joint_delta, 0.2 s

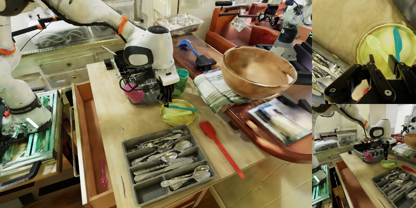R joints -14 28 -9 -102 7 139 22, 648 -249 109, 14 -4 -99, 73 68 8, 30. Camera 402 -756 655, 24 67 -70, 94 -34 0

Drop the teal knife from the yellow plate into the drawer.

R518579505611479465505499
